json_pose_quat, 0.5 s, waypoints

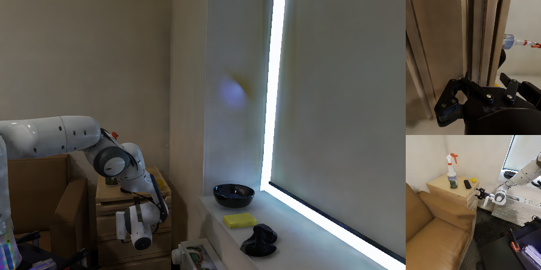R 719 118 -51, 70 71 6, -4 -5 100, 89. Camera -345 -807 554, 88 45 -16, 46 -89 3
{"arm": {"position": [0.719, 0.118, -0.051], "rotation": [0.276, 0.259, 0.633, 0.675], "gripper": 0.089}}

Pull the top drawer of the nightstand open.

{"arm": {"position": [0.728, 0.127, -0.049], "rotation": [0.279, 0.259, 0.632, 0.676]}}
